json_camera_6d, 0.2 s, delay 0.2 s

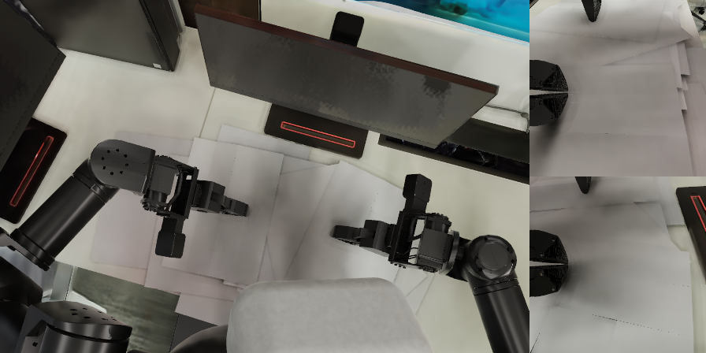R 150 124 1101, -56 2 83, 78 34 52, 0. L -44 78 1112, 58 29 76, -79 -4 61, 0. Camera 1129, 0 -21 -98
{"right": {"position": [0.150, 0.124, 1.101], "rotation": [0.272, -0.940, 0.206, 0.783, 0.341, 0.520], "gripper": 0.000}, "left": {"position": [-0.044, 0.078, 1.112], "rotation": [-0.209, 0.957, -0.200, -0.789, -0.044, 0.613], "gripper": 0.000}}

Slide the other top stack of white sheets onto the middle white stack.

{"right": {"position": [0.153, 0.126, 1.103], "rotation": [0.273, -0.939, 0.210, 0.790, 0.343, 0.509], "gripper": 0.000}, "left": {"position": [-0.048, 0.077, 1.112], "rotation": [-0.209, 0.957, -0.200, -0.789, -0.044, 0.612], "gripper": 0.000}}
